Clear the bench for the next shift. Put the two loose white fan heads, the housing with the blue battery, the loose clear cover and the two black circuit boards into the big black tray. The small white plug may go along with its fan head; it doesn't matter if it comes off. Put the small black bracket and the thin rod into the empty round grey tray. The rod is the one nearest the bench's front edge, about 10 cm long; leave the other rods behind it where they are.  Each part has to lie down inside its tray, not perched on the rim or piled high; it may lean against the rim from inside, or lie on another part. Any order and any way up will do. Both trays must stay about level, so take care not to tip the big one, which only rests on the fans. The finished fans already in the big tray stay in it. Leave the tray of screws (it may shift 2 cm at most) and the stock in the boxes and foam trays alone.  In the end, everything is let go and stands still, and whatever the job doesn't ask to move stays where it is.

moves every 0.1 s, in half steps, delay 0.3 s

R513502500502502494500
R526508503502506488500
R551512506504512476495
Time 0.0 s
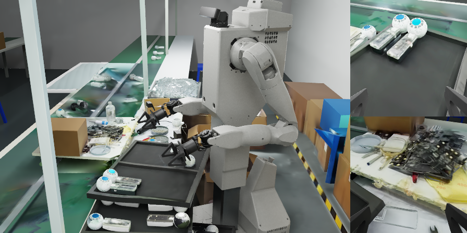C520 R447692730413538468465499594089e599678779 L486690615412536470468501595090e634679673

R576520508508518465495
R590526505510520461500e554476468
R588526504507520462500e548476468
R562534505506514470500
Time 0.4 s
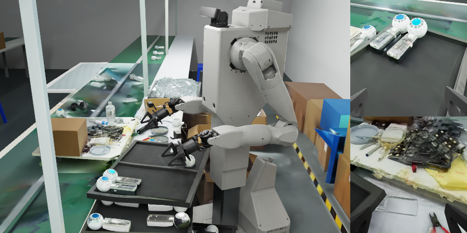C520 R456694731419553475471500596084e603676777 L486690615412536470468501595090e634679673

R536540511505512481500
R514534503502508490500e501500503
R504530501502504494500e489504526
R497516501
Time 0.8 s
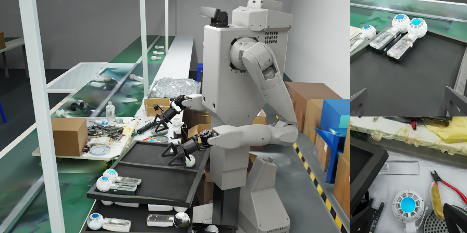C520 R468699731429569486481500598084e610673772 L486690615412536470468501595090e634679673

R495506509
R496500505
R497500503
R497500503
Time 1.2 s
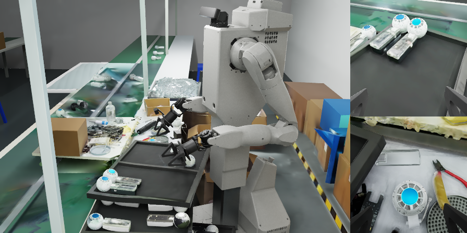C520 R470704731431571487482500598084e609673773 L486690615412536470468501595090e634679673

R497500503
R497500503
hold
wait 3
R497508501
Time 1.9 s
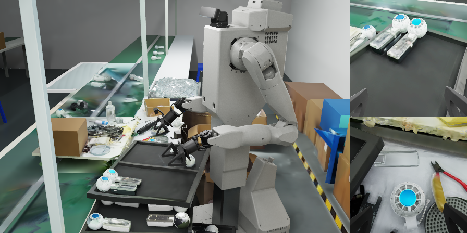C520 R469704731431571488482500598084e609673774 L486690615412536470468501595090e634679673

R496516501
R492534499e485504529
R490548498e478508537
R485558499
R484562498
R485558495
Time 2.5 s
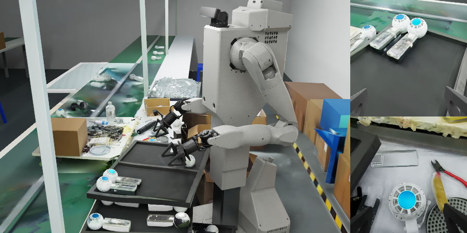C520 R468709731430571488484501599084e607674775 L486690615412536470468501595090e634679673

R487552495e475508521
R491536495e479506524
R492524499
R496512501500498500464
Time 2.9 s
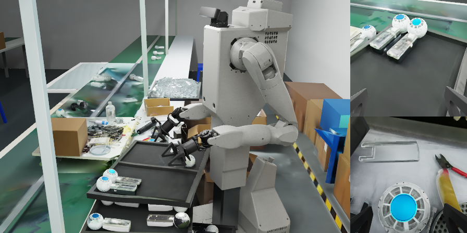C520 R465720731431571488484501599084e603676778 L486690615412536470468501595090e634679673

R499504497497498501464
R501502498500498500478
R503502499500500500480
R503502499500500500480
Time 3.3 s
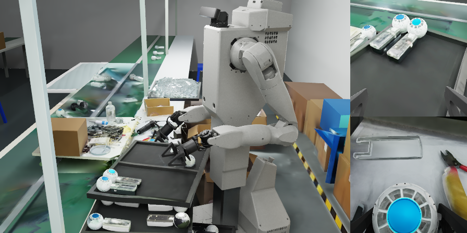C520 R463723731430571488483500599070e601677780 L486690615412536470468501595090e634679673

R503502497498498499480
hold
hold
hold
hold
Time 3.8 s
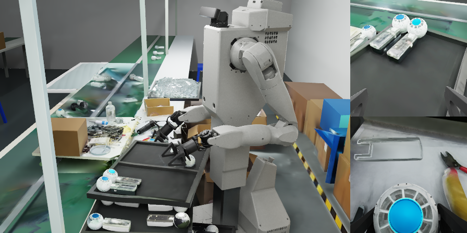C520 R463723731430570487483501598069e601677781 L486690615412536470468501595090e634679673

R500490500
R500480500
R499448496
R497420490499498502490
R488392468497488509490e478504526
R478382449495480515490e458510540
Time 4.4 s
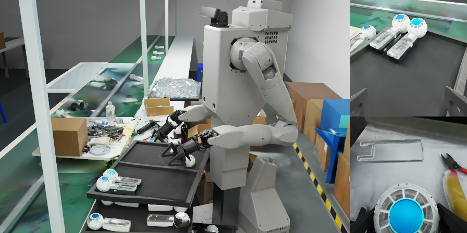C520 R463720730431571487482501598068e600677782 L486690615412536470468501595090e634679673

R467390422494468521490
R452400408492464527490
R446426391495458526490
R443450386496456524490
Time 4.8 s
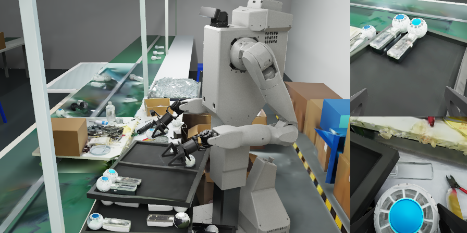C520 R461699721428565476470502595068e593678786 L486690615412536470468501595090e634679673

R446470397500460517490e357518536
R450480410504464512490e361512524
R456486416506468506490
R459486419505468504490
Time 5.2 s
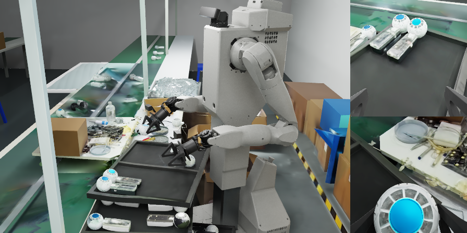C520 R453689699430553453444500583068e573682793 L486690615412536470468501595090e634679673

R463488425506472502490e382498496
R467490433506474500490
R469494444509476499490
R470494449510480497490
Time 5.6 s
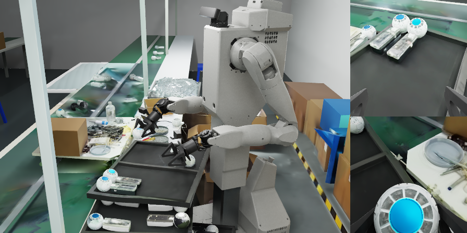C520 R448688682441553439427497568068e551683794 L486690615412536470468501595090e634679673

R477496451508482495490
R482496451508482495490e413482488
R480496455508482495490e410476491
R474494459510482495490
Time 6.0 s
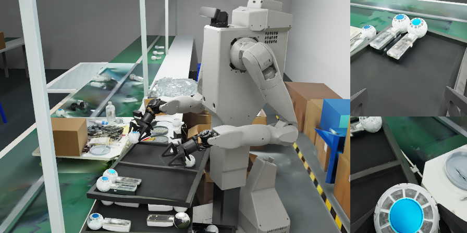C520 R444689672453559434417496556068e533681792 L486690615412536470468501595090e634679673

R469496463510486495490
R476500460508486496490
R488506457506484494490e430472483
R486508461507486492490e429468485
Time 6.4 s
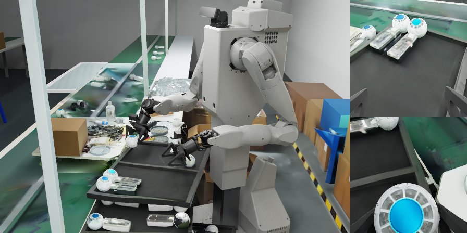C520 R441689663464565433411497545068e518678789 L486690615412536470468501595090e634679673

R482518468506490496490
R477530477504494499490
R497542486
R517548495e495496509
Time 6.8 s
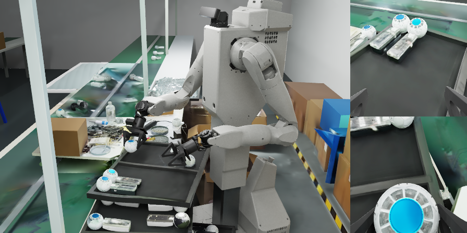C520 R440693655475570433407501536068e508674786 L486690615412536470468501595090e634679673

R520538503e500496517
R521528506
R501512509502502501515
R496502505501502503515
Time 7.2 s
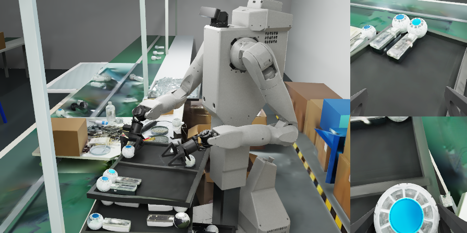C520 R443702653478571433406502533068e505673785 L486690615412536470468501595090e634679673

R497498501499500502512
hold
hold
hold
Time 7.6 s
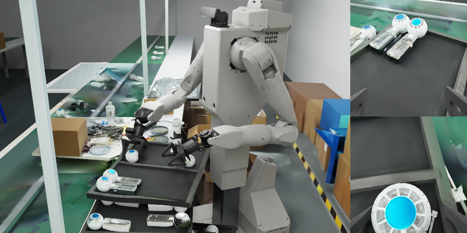C520 R442703654476571433406500534080e505673786 L486690615412536470468501595090e634679673

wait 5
R498484499
R496468499
R499444504500496500500
R502428507500492500500
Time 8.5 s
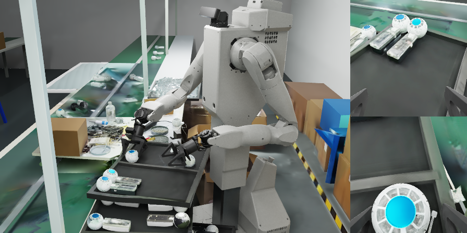C520 R442703654476571433406500534080e505672787 L486690615412536470468501595090e634679673

R504438523500482500500e442448549
R508458537501476503500e432432569
R514480556505470504500e437420586
R510490567505468504500
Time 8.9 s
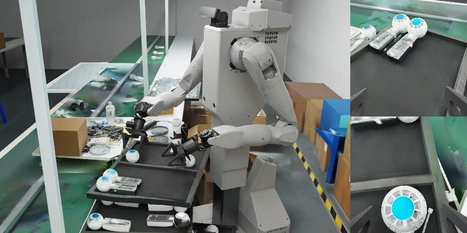C520 R444691655480570432404501529080e500668791 L486690615412536470468501595090e634679673

R520500569503464503494
R524504568502464505494
R535508579505458504494
R541512587505452504500
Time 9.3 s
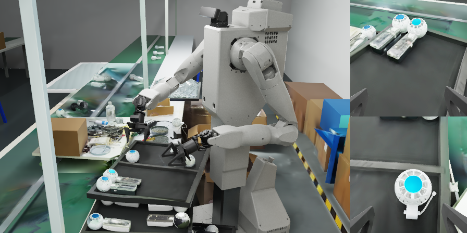C520 R449690666497572430400500505079e491655805 L486690615412536470468501595090e634679673

R540514591505450504500
R537514592505450504500
R543514592505448504500
R550516590505448504500
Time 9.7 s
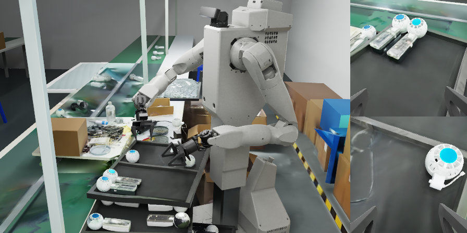C520 R459694682519573435404499471073e488643818 L486690615412536470468501595090e634679673

R551518593505448504500
R554518592503448503500
R554520592504448501500
R553520594506446502500
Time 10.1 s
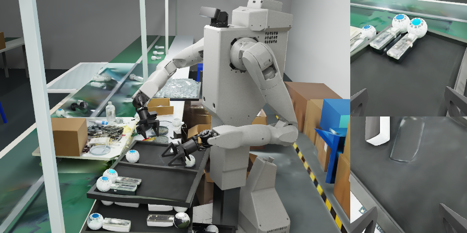C520 R470697700539576448422498438073e488634826 L486690615412536470468501595090e634679673

R555522590504448501500
R555522584503450503500e521494525
R549532564504462501500e522504516
R552544544503474499500
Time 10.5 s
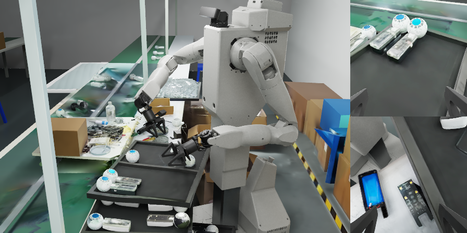C520 R481702718555578468451499413073e491630832 L486690615412536470468501595090e634679673

R541542521501486496500
R525530507
R510514497
R503506497
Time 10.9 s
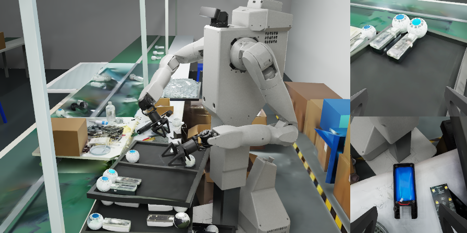C520 R490708729559579482470500405073e493629835 L486690615412536470468501595090e634679673

R504500495
R502500494
R502500494
R502502494
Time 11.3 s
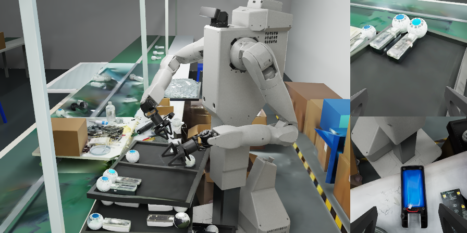C520 R490710730559579482470501405073e494630835 L486690615412536470468501595090e634679673

R502500494
hold
hold
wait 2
R503510497
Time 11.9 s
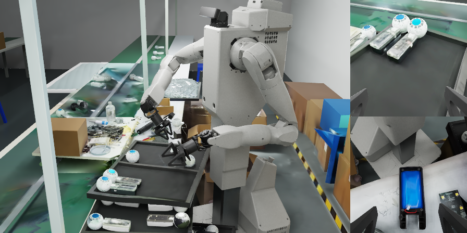C520 R491710729559579482470501405073e494631834 L486690615412536470468501595090e634679673

R506520494
R516540486
R528558482
R533564484
R533562486
R522546493
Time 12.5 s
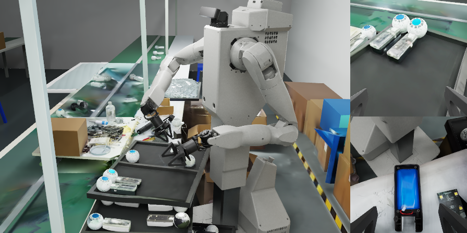C520 R491716727558579481470500405073e494634832 L486690615412536470468501595090e634679673

R516532497
R509514499500500500460
R504506501500500500460
R502502501500500500468
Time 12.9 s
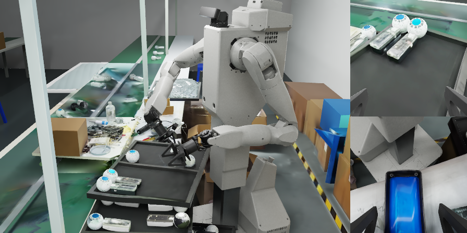C520 R496726725559579482470500405073e495639829 L486690615412536470468501595090e634679673

R501502503500500500484
R502502501500500500484
R502502501500500500484
hold
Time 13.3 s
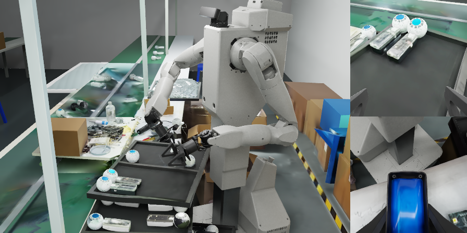C520 R496726725559579482470500405044e495639829 L486690615412536470468501595090e634679673

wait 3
R500490500
R500478500
R494442494500506500490
R491410484500514500490
R479390471500530500490
R467386461501542503490
R475408453501550503490
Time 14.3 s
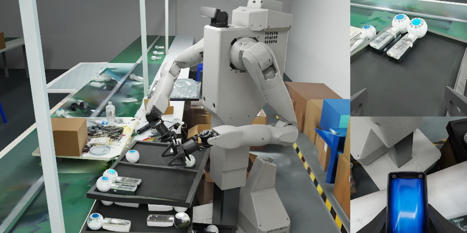C520 R499718722559578479466500406044e495637831 L486690615412536470468501595090e634679673

R483428452500552500490
R483458452500552500490e519506511
R485476452501552498490e522520504
R492490450501554496490
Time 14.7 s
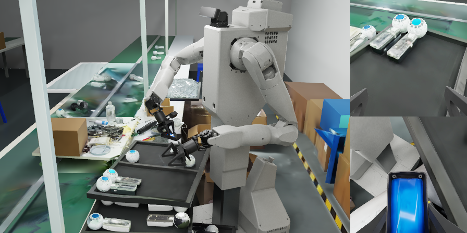C520 R492700712547579460436500423044e496632835 L486690615412536470468501595090e634679673

R497494450499552496490
R496488446497548497490
R492484446497546497490
R495488449499544496490
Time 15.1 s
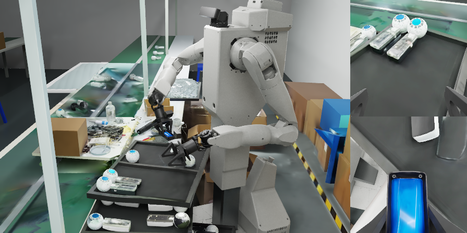C520 R487698704527580447411500454044e499635836 L486690615412536470468501595090e634679673

R496488447499544496490
R500492447497542497490
R503496450497538497490
R506506453498534495490
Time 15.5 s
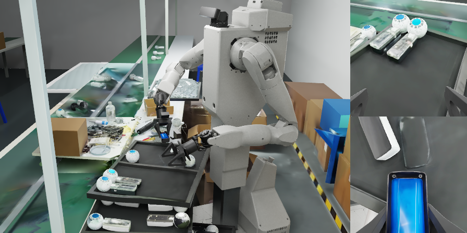C520 R482696694507580441401499487044e504645831 L486690615412536470468501595090e634679673

R504510453498532495490
R501520451496526494490e522552451
R499528451498520495490e509540452
R490532458498512499490
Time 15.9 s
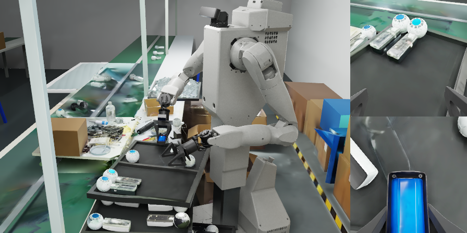C520 R480697686490580441401498514044e511657824 L486690615412536470468501595090e634679673

R481528463497506501490
R482518472e473498480
R484508479e463486491
R487496489
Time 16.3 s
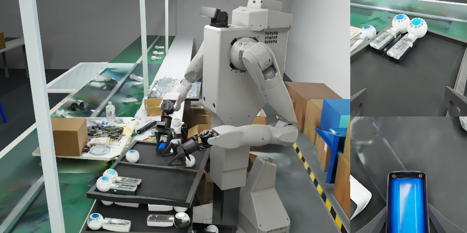C520 R479706679485580442403500524044e514664816 L486690615412536470468501595090e634679673

R484492498
R491494501499500502514
R496496501500500500511e483488505
R496494499498500499509e483488505
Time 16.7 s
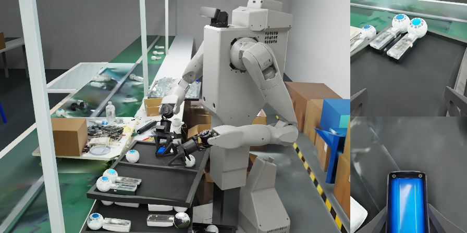C520 R479707676486579441403501524044e510664814 L486690615412536470468501595090e634679673

R496492501
R493494502
R494494500
R496494499
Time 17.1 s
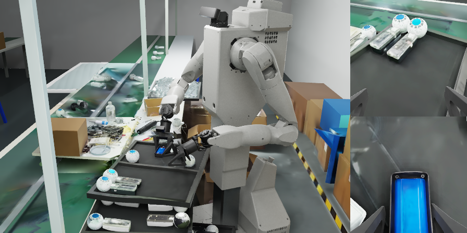C520 R479708676486579440403501524054e509663814 L486690615412536470468501595090e634679673

R498496499
hold
hold
hold
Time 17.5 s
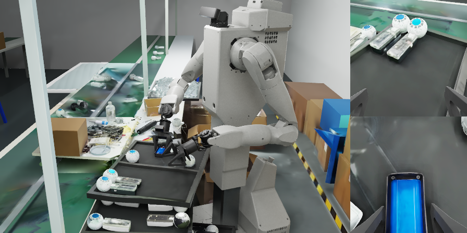C520 R478707676485579440403500524054e509662814 L486690615412536470468501595090e634679673

hold
R496482499
R492464497
R494446506498506499500
R499442515496512499500e491482518
R508462531495526496493e514486533
R513486545495532492493
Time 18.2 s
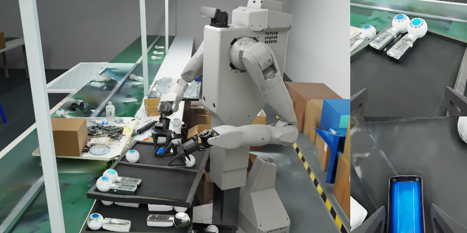C520 R477700675485578440403501525054e509662815 L486690615412536470468501595090e634679673

R506498549493538491492
R517508547492536487500
R520514545490538486494e541490540
R519514543490536488500e530482541
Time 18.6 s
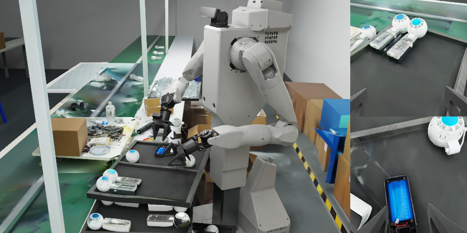C520 R475692682474575440411505545045e512660820 L486690615412536470468501595090e634679673

R506510547493536491494
R492506550494540494500
R513520545491538488500
R520526545490536486500
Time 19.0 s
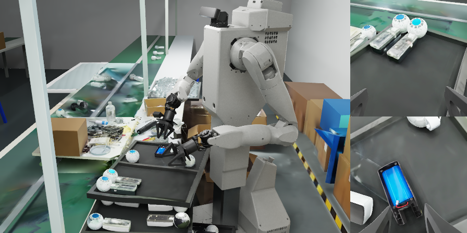C520 R475693691463573443427515567038e522660827 L486690615412536470468501595090e634679673

R515526548490540488500
R508524548491542488500e584514509
R512528549491540488500e593520502
R515532548488542485500
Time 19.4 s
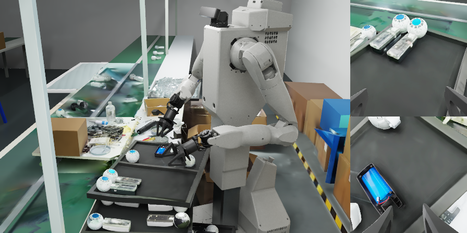C520 R476696699453572449449525582036e533660831 L486690615412536470468501595090e634679673

R521536548486546484500
R518538551490546486500e600518489
R510550548490544488500e604522476
R512566545488544487500
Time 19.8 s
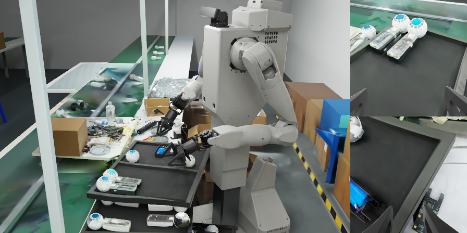C520 R476700710445572458476534591036e547662832 L486690615412536470468501595090e634679673

R510586531492532487500
R498586516497520490500e563528455
R484558503498512495500e545530452
R486534493499506497500
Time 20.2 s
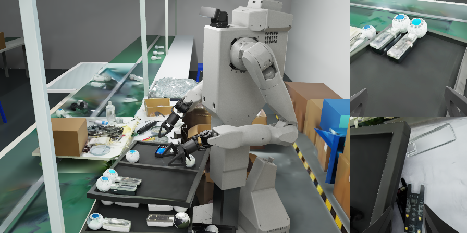C520 R476710718440574469504541591036e562666828 L486690615412536470468501595090e634679673

R502518490
R503508497e510504491
hold
hold
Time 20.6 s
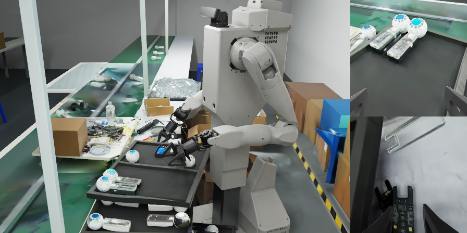C520 R474718717440575471510543590036e568669822 L486690615412536470468501595090e634679673

R503504499
R503504499
hold
hold
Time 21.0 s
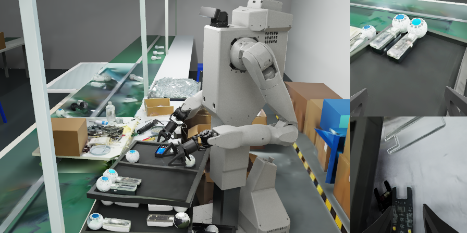C520 R473718718439574472510542590036e567670821 L486690615412536470468501595090e634679673

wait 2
R491518495506494500500
R479532488513488498500
R467534484513488498500
R455520484508492503500e485528459
R464516489e507524458
R482516485
R500520489
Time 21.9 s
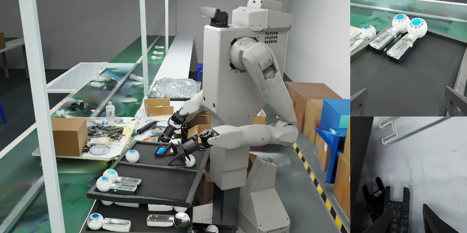C520 R468725716442577474502534594036e564672818 L486690615412536470468501595090e634679673

R497516497
R494514500e521510476
R495520502e527512473
R501518503
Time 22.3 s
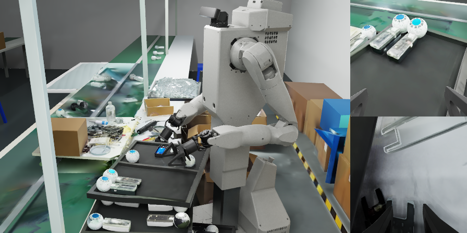C520 R467727714442577473502535594036e566675813 L486690615412536470468501595090e634679673

R500500500500500500500
R500500500
hold
hold
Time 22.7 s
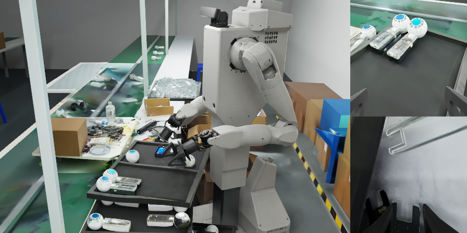C520 R466727713441576471501536593035e567676811 L486690615412536470468501595090e634679673

R498504506501502496500
R498506510502504494500
R498508510
R499510508e522506480
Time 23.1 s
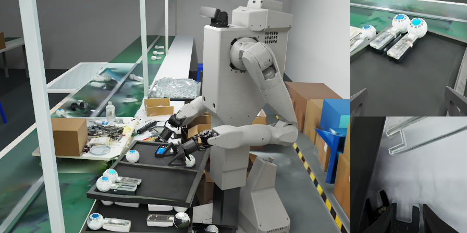C520 R466727713441576472501536593035e567676811 L486690615412536470468501595090e634679673

R497508508503500499465e521506482
R499510508501502498465
R506506500501500498479
R504502501501500498493
